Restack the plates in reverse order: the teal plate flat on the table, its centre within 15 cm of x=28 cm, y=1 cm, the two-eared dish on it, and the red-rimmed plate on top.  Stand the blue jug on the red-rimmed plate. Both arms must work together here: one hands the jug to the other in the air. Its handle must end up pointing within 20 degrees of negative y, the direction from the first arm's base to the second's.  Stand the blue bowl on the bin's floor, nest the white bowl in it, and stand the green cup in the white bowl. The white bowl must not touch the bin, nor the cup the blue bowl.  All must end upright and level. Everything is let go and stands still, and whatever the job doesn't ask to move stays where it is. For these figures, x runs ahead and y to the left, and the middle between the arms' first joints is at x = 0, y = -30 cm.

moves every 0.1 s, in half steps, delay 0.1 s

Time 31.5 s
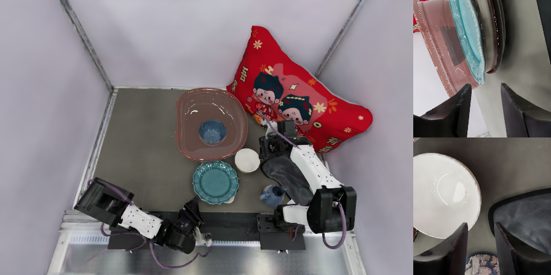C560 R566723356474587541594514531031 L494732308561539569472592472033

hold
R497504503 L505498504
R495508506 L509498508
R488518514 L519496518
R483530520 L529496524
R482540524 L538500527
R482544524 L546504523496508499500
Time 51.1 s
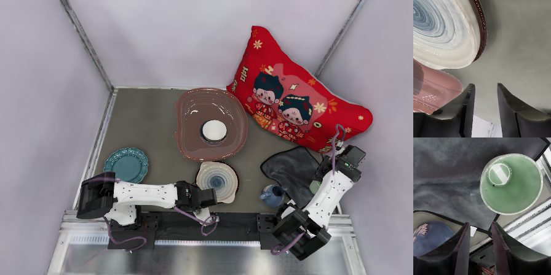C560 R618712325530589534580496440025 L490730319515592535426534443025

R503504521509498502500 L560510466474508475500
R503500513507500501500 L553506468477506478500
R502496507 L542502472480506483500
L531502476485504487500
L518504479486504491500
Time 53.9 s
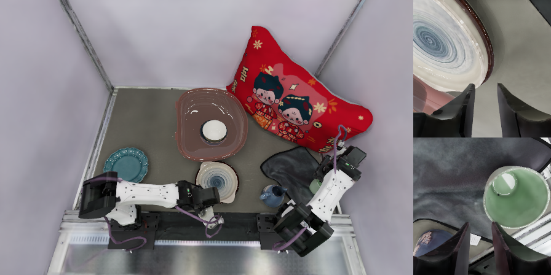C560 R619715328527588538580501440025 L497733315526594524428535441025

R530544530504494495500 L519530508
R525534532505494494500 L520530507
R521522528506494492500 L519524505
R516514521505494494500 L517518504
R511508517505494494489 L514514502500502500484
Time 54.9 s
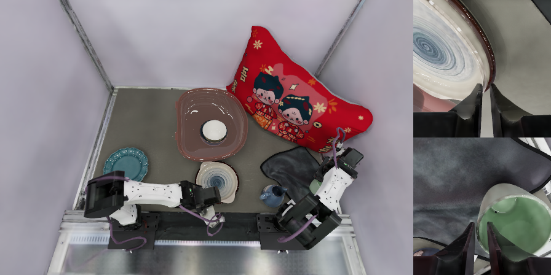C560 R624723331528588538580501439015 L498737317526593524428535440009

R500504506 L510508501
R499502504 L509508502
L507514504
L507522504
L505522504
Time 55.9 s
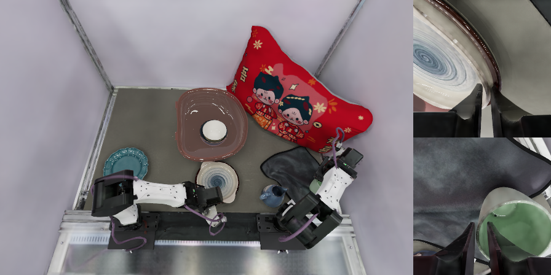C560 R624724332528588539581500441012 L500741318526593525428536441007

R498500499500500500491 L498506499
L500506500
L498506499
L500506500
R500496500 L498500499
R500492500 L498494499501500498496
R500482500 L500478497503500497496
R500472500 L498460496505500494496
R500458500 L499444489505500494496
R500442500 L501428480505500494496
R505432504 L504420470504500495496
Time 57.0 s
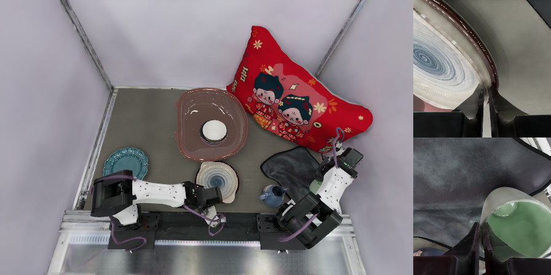C560 R623723331527589538581501441005 L499740317525594524427535441005

R508428506 L515410460502498494496
R506440505 L524412465503498490496
R505450504 L529416472505496488496
R505460504 L527428486506496484496
R506466505 L527434496507496482496
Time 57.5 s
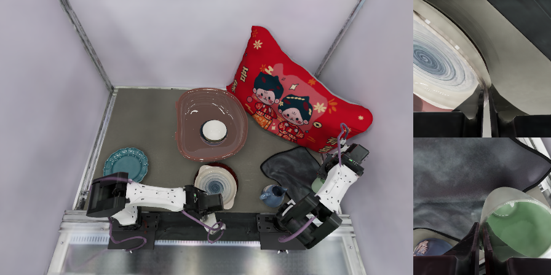C560 R623717331526589537581501441005 L497736310519596521424528441005

R509468508505500497496 L530438504508496481496
R509468508507500495496 L530438507508496481496
R511468509507500495496 L532438506508496481496
R512468510505502494496 L533438507510496479496
R512472507505502494496 L533442507510498479496
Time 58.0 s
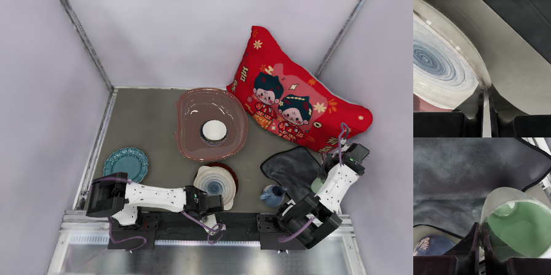C560 R623716331525589537581502441005 L497734309518596520425527440005

R509482505 L526456509510498482496
R503496500 L514476512508498491496
L504496511507498498496
L501504508
L500506506
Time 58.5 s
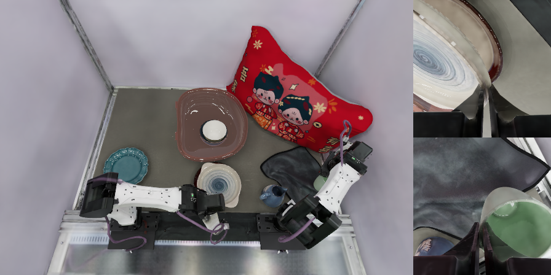C560 R624713333527588539581501441005 L501727310527593524428536441005

L500506503
L502506501
L502506501
L503506500
L501506498
L501506498
L501506498
L500506500
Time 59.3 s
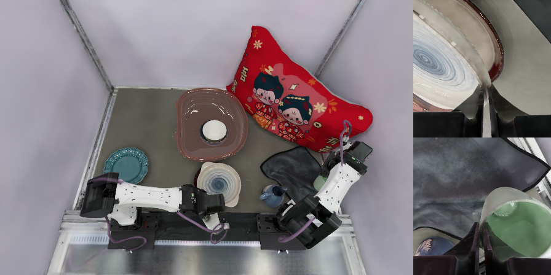C560 R624713333527588539581502441005 L501727310527593525428536441005

L500504500
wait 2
L496504499
L496504499
R492496504500496500496 L493504496499498502496
R482492509500494500496 L488504493
R460482519500488500496 L479504485499492502496
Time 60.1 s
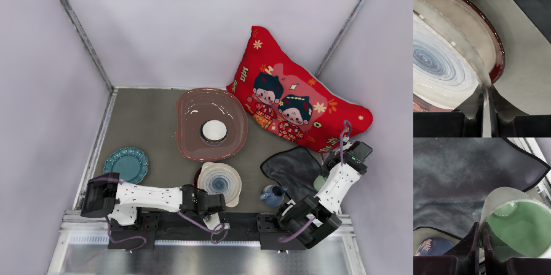C560 R624713333527588539581502441005 L502728310527593525428537441005

R439476529500482500496 L467504477499490502496
R425470536500478500496 L452504470500484503496
R421468535500478500496 L439500467500480503496
R422470534497480500496 L431492471500474500496
R422472531496482502496 L424488473502470501496
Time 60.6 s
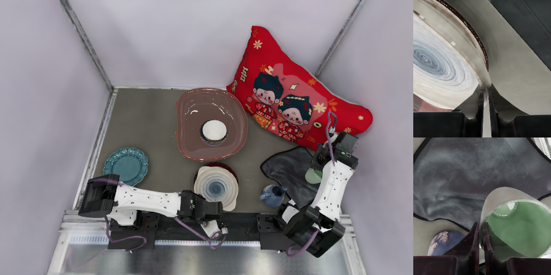C560 R613709339522587544588502452005 L499729306525593525430536438005

R423474529496482502496 L419488479503466503496
R424476528494482500496 L414488485503464505496
R426480529494482500496 L408490491505462507496
R426482532492482501496 L403486497504460508496
R428486533492484501496 L400484504505460509496
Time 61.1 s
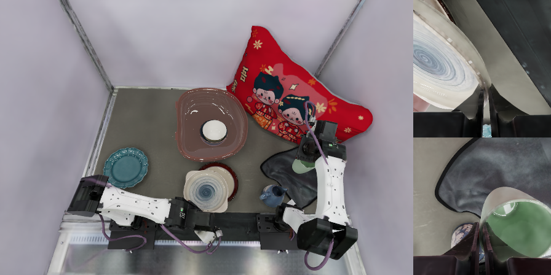C560 R595701347513586549595502470005 L489727299524593528443537426005

R428486533491484498496 L399482509507458511496
R428484533494484498496 L395482516508458512496
R428482533494484498496 L394482521508458515496
R430480533494484498496 L393482528508458515496
R430480533493484496496 L391482534509456518496
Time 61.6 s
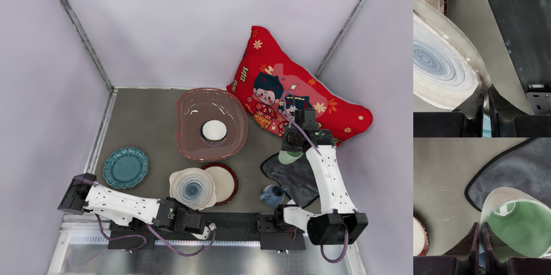C560 R579696355505586550599503485005 L478724298520593531461536415005

R429482532493482496496 L391482539509456518496
R428482533494482495496 L390484546510456519496
R427482530494482495496 L391486552509456521496
R427482530494482495496 L391488555510458522496
R426484532494482495496 L394492557509462523496
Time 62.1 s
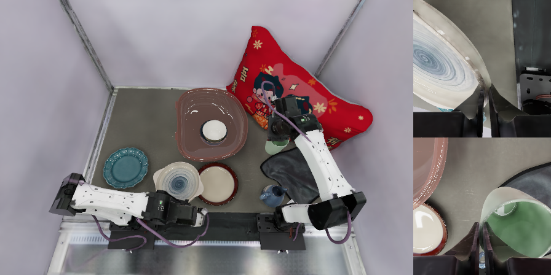C560 R565691361498587550600503498005 L469721302515593533481536408005

R428486533494482495496 L396496556508464525496
R426490532492480494496 L400500554506466524496
R426494532494480492496 L401502553505470525496
R425498531494478492496 L404506550502474525496
R423502529494478492496 L406508546502476525496
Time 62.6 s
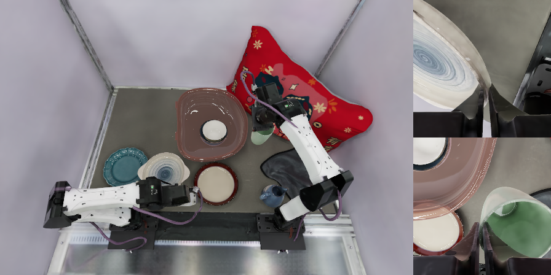C560 R548685370490586549599503514005 L458720313505593537508536407005

R422508531495478493496 L408512541501478524496
R422514531495476493496 L415514536498480522496
R422522531495474493496 L418514533497480519496
R420528532494472492496 L420514530497480516496
R419536531495472493496 L423518524496480515496
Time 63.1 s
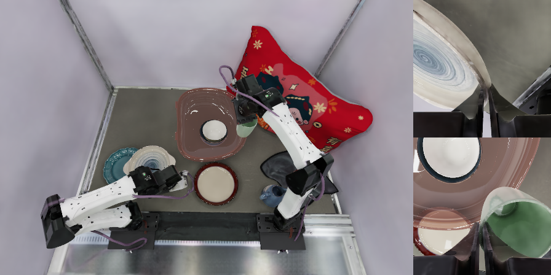C560 R532685377485586548597503526005 L446721322493593537525538411005

R417544530495470493496 L425520521494480513496
R418552526495470493496 L429522516493482512496
R417552530497468497496 L432522513492482509496
R419556531498470499496 L434524510492482506496
R419560534500470500496 L437524510492482504496
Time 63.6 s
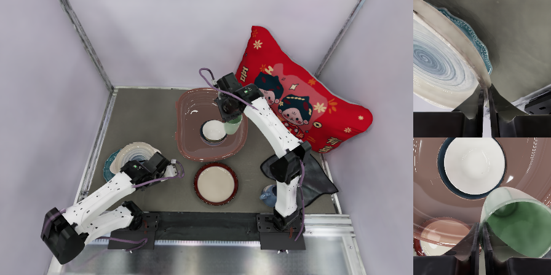C560 R520691383481588544593501538005 L435723327484592536539539417005

R419562537502470501496 L441528508492484504496
R418562536502470501496 L447530507492486504496
R432570529503474503496 L459538505492490501496
R446572520503480503496 L470542501492494501496
R463560510503484503496 L481538497493498499496
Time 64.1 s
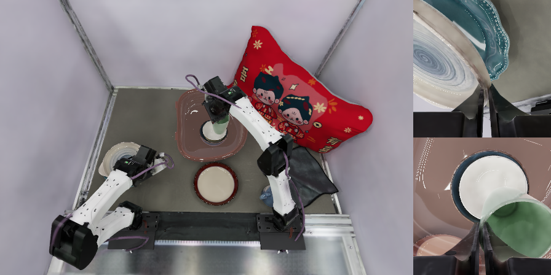C560 R507704389476589540587501550005 L423728331477592532552540424005

R474558507503488500496 L491534495493502499496
R479552503503490500496 L497530495494502498496
R480550502502490501496 L498528493493502499496
R484546497502492501496 L498528490493502499496
R484534497502492501496 L497524487493500499496
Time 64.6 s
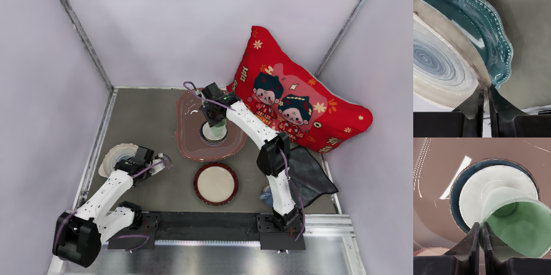C560 R506713390475589539585501552005 L421732332477592532552540424005

R484526497503492503496 L497520487493500499496
R484518497503492503496 L496518486491500498496
R485520496503492503496 L496520486491500498496
R488522493502492501496 L497522485491500498496
R488520493502492501496 L499522483490500499496
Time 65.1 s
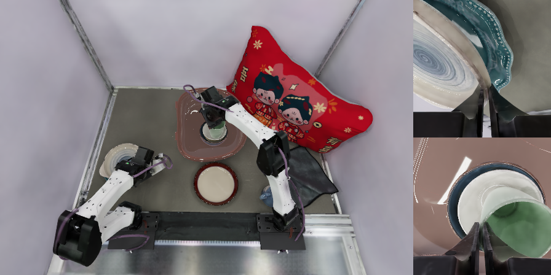C560 R505718391475589539585501552005 L421734333477592532553540425005

R489512491502492501496 L499518483490502499496
R491506492502492501496 L497514485493502499496
R491504492502492501496 L497512485493502499496
R492504491502492501496 L497512485493500499496
R492504491502492501496 L497510485493500499496
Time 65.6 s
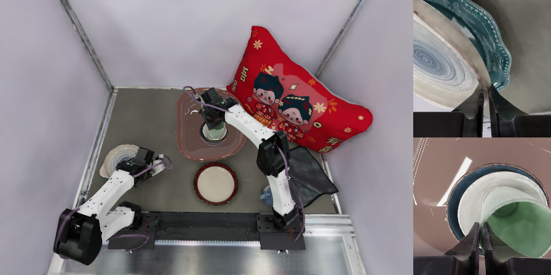C560 R505719391475588539585501553005 L421735332477592532552539424005

R494502492500494500496 L499510486493500499496
R494500492 L497508487493500499496
R495500493 L498504490
R497500495 L498502493
R498500496 L498502493
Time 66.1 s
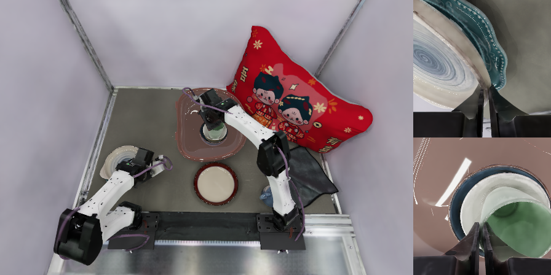C560 R504720390474588539584500555005 L421736331478593530553537424005

R498500496 L500502494
R500500497 L500500494
hold
hold
hold
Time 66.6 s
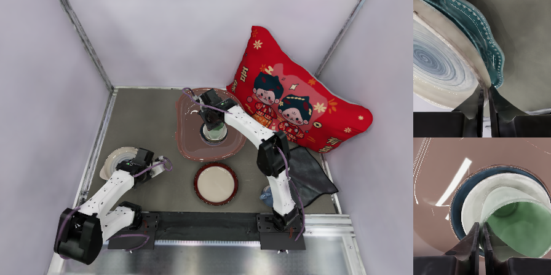C560 R504720390473588539583500555005 L421737330477593528552536423005

hold
hold
L502498504
L502498504
hold
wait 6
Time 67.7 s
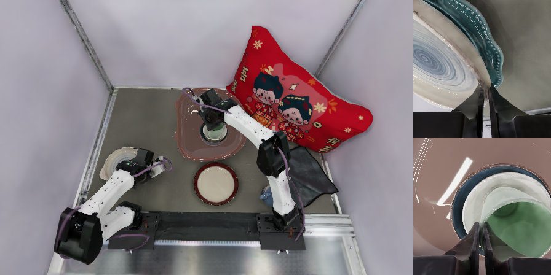C560 R504720390473588539583501556005 L420737330477593528552536423005

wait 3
L499498504
L498498506
L498498506
L499498507
L499500507
L499500507
L498504509
L499506507
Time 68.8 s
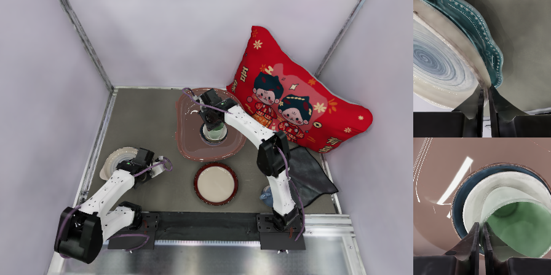C560 R504720390473588538583501556005 L420737330477593527552535423005

L499508504
L499510502
R500500500503500500518 L498508499500502500514
R500500500503500500518 L498510496500502500513
R500502500502500501516 L498510493499500502512
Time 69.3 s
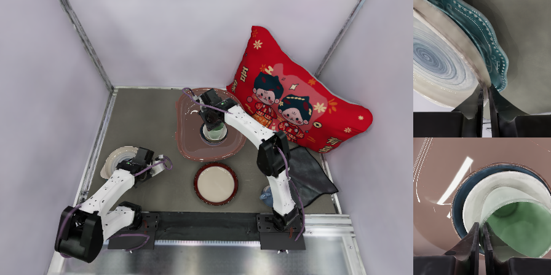C560 R504720390473588538583501556005 L421737332477593529553537424006

L498510490
L497512487
L499512486
L499512486
R501492498 L499504486
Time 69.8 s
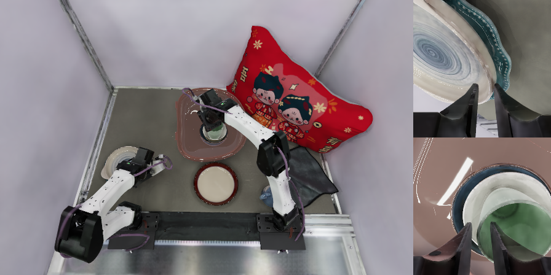C560 R503720390473588538583501556022 L420737333477592531552539424018

R500480500 L502498486494502498500
R500458500502500501507 L503480484494502498513
R500438500502500501507 L505466481494502498513
R505422494500498497506 L510448479494502498513
R511420483498494493500 L515436482494504498505
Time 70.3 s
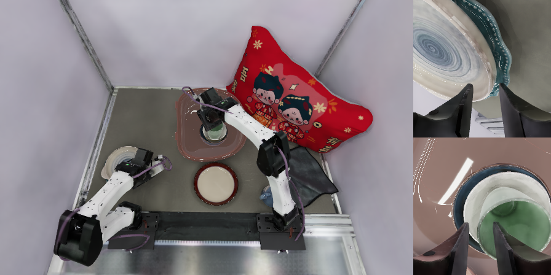C560 R503718390473588539583502556028 L420736332476592532552540425030

R527450455492488485500 L528442479494512498500
R542482431485480474500 L537458474493520496500
R556502411483474467500 L547480469493530496500
R564502405483470465500 L554490470495536493500
R570500402484468466500 L560496475498540493500
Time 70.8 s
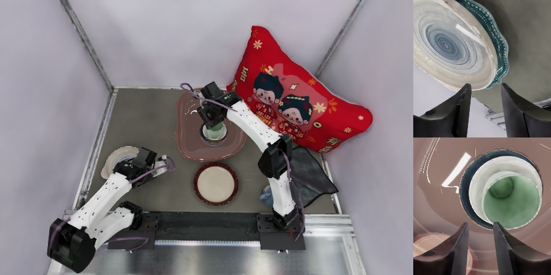C560 R506707384474590536579499561029 L426727332481591537542542420034

R568498406486466467500 L562504473498542493500
R570504407487466466500 L561514471497544495500
R569506409487464466500 L558520468497544497500
R567510410487464466505 L560520472498544496500
R567510410487464466505 L563516477501544496500
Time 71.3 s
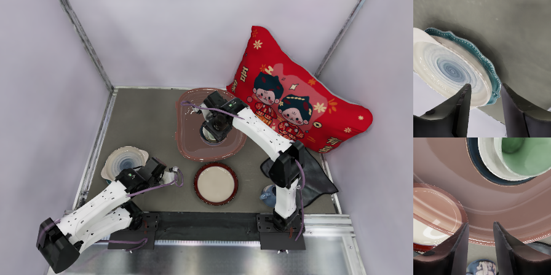C560 R515706369482594527568492573029 L437726330495590544522544413034

R569512412487462466505 L564514480504544495500
R569512412486462464500 L565514479505546497500
R571516413486462464500 L565514479507546495500
R572518414486462464500 L565512479508546496500
R575522414486460464500 L565512479508544496500
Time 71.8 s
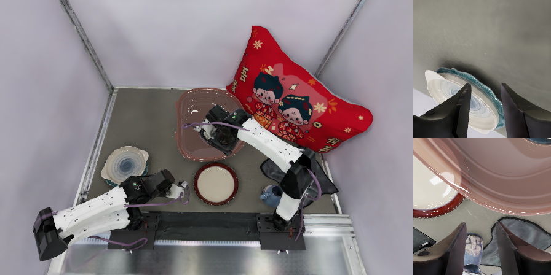C560 R525707351492598519548487587035 L450728327513587548494549413034

R574522416486460464500 L568512479511546496500
R574522418486458464505 L569512477511544496500
R575522420486458464505 L570512475513546497500
R577524421487458463500 L572510474514544496500
R577522421487458463500 L573510472517544496500
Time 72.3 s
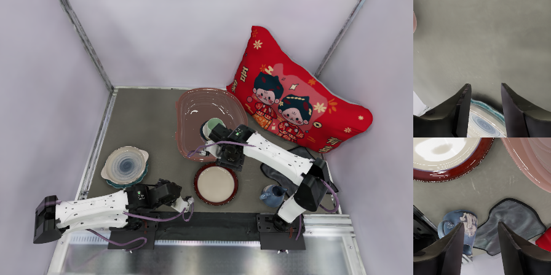C560 R535711336502599514525486596039 L463730323530582549472557423034

R577522421487456463500 L574510471517544496500
R577522424485456462500 L575510469518544497500
R578522422485456462500 L578508469519544495500
R579522425485456462500 L577506468519544495500
R563514446486468467500 L557504475514532496500
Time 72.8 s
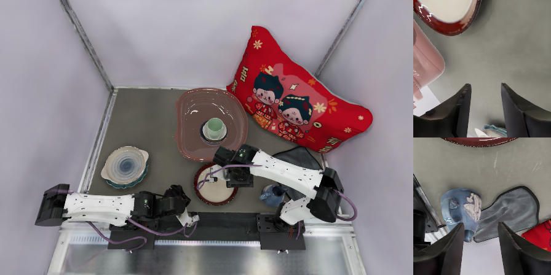C560 R545715322513598512498488599039 L476732318545576547453565441034

R561510455487470468500 L552502478512528495500
R558510462489474470500 L548500480511526493500
R562514458487472468500 L546506479510526498500
R555506465489478473500 L534508481506520500500
R550506474491482474500 L530510486504516498500
